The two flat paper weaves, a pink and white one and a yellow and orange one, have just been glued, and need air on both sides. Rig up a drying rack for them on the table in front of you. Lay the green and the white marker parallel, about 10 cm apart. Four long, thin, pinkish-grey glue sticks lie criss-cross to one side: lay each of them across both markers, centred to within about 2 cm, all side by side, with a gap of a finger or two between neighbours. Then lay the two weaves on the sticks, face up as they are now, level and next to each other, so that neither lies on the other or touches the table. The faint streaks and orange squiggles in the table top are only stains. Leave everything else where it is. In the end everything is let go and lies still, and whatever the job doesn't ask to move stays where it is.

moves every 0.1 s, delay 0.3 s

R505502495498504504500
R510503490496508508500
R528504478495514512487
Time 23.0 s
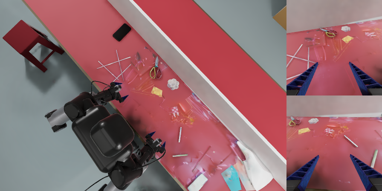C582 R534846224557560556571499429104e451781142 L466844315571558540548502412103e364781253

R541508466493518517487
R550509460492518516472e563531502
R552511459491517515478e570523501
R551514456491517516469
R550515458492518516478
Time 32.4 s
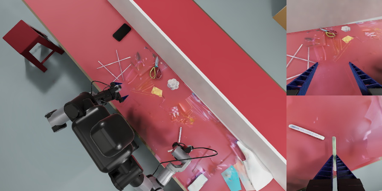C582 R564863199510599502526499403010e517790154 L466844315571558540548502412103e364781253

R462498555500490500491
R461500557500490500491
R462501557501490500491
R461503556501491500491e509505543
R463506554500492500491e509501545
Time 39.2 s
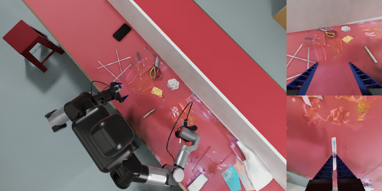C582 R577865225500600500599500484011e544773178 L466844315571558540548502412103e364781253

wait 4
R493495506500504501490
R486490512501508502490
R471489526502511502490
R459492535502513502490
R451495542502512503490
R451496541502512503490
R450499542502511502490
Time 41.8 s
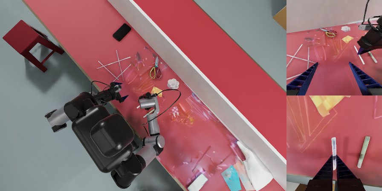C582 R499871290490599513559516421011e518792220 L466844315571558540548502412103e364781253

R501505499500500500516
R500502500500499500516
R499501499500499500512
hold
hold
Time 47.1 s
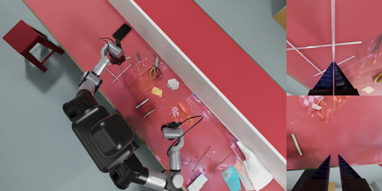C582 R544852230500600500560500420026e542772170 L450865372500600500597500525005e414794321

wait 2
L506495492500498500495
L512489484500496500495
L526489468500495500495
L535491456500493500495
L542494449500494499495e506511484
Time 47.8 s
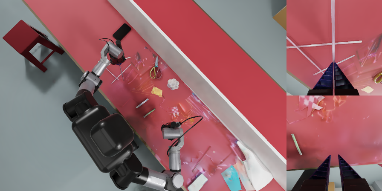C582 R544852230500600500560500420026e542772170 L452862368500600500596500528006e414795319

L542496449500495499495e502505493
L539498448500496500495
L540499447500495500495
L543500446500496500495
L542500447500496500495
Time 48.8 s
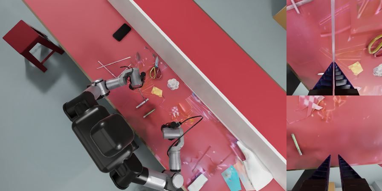C582 R544852230500600500560500420026e542772170 L491860319500600500586500551006e429802307

L538512452501496500495
L529514461
L521515473500499500495
L510515487e511493502
L504513493e506493510
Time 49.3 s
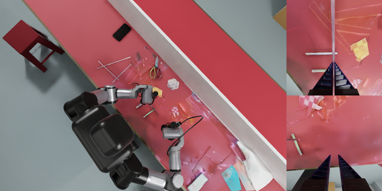C582 R544852230500600500560500420026e542772170 L513866290501600500581500559006e445801297

L501510503
L501507500
L500503500500500500514
L500501499500500500512e502496507
L501500499500500500509e502496507
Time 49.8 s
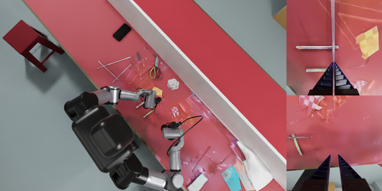C582 R544852230500600500560500420026e542772170 L515872287500600500580500560006e450799297

L501499502
hold
hold
hold
hold
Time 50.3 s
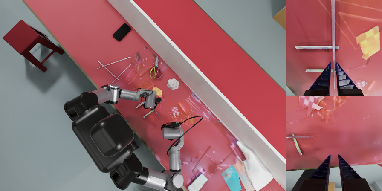C582 R544852230500600500560500420026e542772170 L516872287500600500580500560017e450798298

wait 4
L499489502
L497477504
L480474519500499500500
L462477532500498500500e463498539
L450485541500496500500e451496543
L449489542
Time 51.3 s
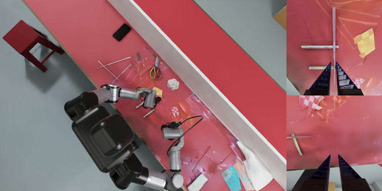C582 R544852230500600500560500420026e542772170 L512864290500600500580500560017e445798303

L448493541500497500500
L448495541500497500500
L448497541500497500500e443479527
L448498542500497499500e443472525
L447499544501497500500
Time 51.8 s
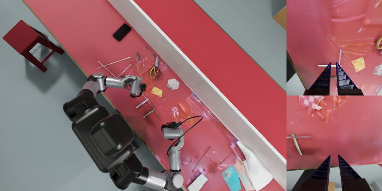C582 R544852230500600500560500420026e542772170 L485859312499600500577501564017e420794319

L446501542500497500500
L447502543500497500505
L446502544500496501505
L446504544500495501500
L446506544501495501500
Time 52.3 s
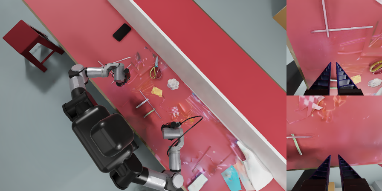C582 R544852230500600500560500420026e542772170 L458859334501600500574500567019e393782327

L446508542501496501500
L448510541500496500500
L460513531500496500500
L472514521500496501500
L488509509
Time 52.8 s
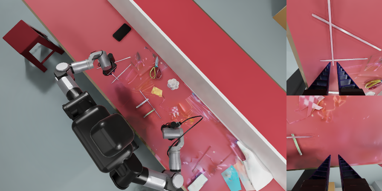C582 R544852230500600500560500420026e542772170 L432862355501600499571500571021e379771325

L497503503
hold
hold
hold
L500509499
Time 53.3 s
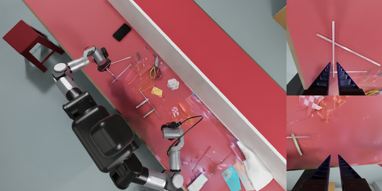C582 R544852230500600500560500420026e542772170 L425865361500600500568500573021e377771324

L500517499
L499518499
L500514500
L500510500
L500508500
L500504501501500500478
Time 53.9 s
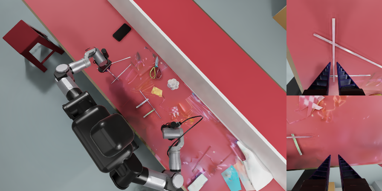C582 R544852230500600500560500420026e542772170 L425871361500600499568500573021e378773324

L500501500501500500478
L499500500500500500491
hold
L499500500500500500496
L499500500500500500495
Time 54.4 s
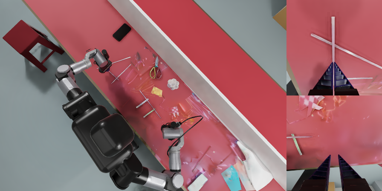C582 R544852230500600500560500420026e542772170 L425874361500600500568500573005e379775323

L499493500
L500485500
L500478501
L500475501
L500485501
L500495500
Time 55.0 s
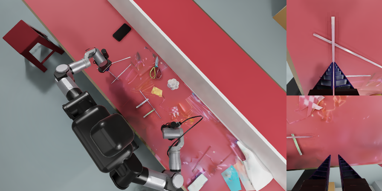C582 R544852230500600500560500420026e542772170 L425869360500600500568500573005e378773324

hold
hold
hold
hold
L507495494500501500495
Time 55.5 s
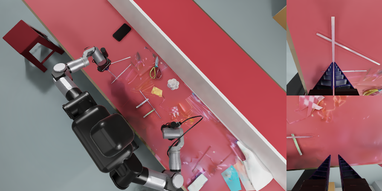C582 R544852230500600500560500420026e542772170 L425865361500600500568500573005e376770324

L514490487500502500495
L528489475500503500495
L539491464500504500495
L548494457500505499495
L550496455500504499495
L551497454500504499495
L550498455500505499496
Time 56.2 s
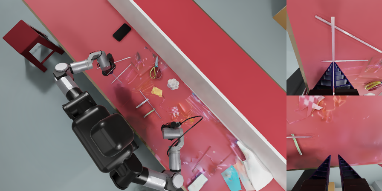C582 R544852230500600500560500420026e542772170 L437861349499600500570500571005e379772325

L550499455499504499496
L550499455499504499496
L549500455500504499496
L549502455500504500496
L548503455500504500496
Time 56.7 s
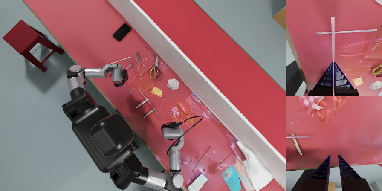C582 R544852230500600500560500420026e542772170 L462860326500600500573500568005e396785325

L548504456500503499496e553510491
L547506456500503500496e553505489
L548507458500504500496
L545510458500503500496
L543513461500502500496
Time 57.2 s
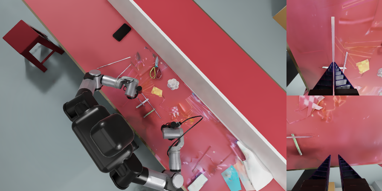C582 R544852230500600500560500420026e542772170 L489862301500600500577500564005e424795318

L532514470
L522514481e526494489
L511514491e515493498
L505512497
L501510499
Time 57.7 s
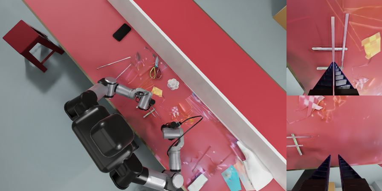C582 R544852230500600500560500420026e542772170 L508868283500600499579500562005e444796308

L501507499
L500504499500501500514
L500501498500501500513e502497503
L500500498500501500509e503497503
hold
